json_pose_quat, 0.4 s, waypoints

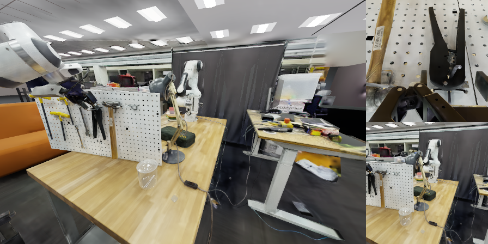R 539 293 323, 53 11 -84, -28 96 -5, 66. Camera 244 -422 451, 83 46 -30, 49 -87 2
{"arm": {"position": [0.539, 0.293, 0.323], "rotation": [0.281, -0.143, 0.949, 0.017], "gripper": 0.066}}

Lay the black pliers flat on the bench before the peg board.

{"arm": {"position": [0.558, 0.297, 0.295], "rotation": [0.281, -0.143, 0.949, 0.019], "gripper": 0.067}}
